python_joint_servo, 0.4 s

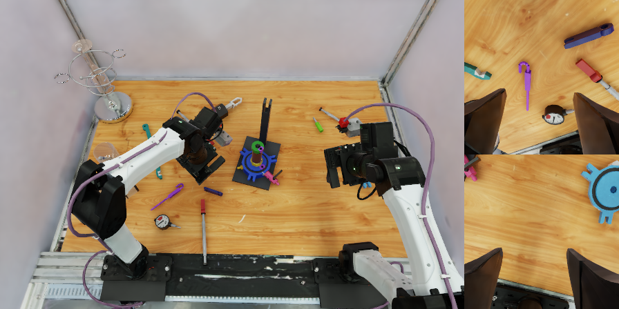R joints 7 55 60 -60 -5 -8, 218 -269 201, 55 15 -82, 27 -96 0, 69. L joints -35 95 74 -57 -5 12, 266 147 113, 21 -5 -98, -70 -71 -11, 68. Camera -163 7 962, 50 3 -86, 2 -100 -2
right.servo_j([0.114, 0.960, 1.043, -1.039, -0.084, -0.133])
right.gripper.move(0.069)
left.servo_j([-0.605, 1.651, 1.291, -0.996, -0.091, 0.207])
left.gripper.move(0.068)

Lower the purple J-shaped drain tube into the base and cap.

left.servo_j([-0.362, 1.543, 1.007, -0.855, 0.063, 0.531])
left.gripper.move(0.069)
